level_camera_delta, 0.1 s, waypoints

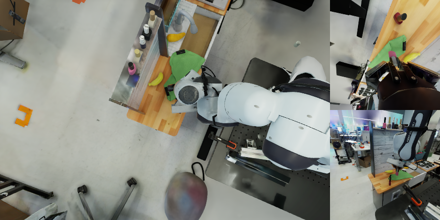R 77 1153 181, -2 97 25, -100 0 -9, 16. Camera 1259, 0 100 5, 100 0 0

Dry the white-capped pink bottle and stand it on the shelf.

R490415481499472499484
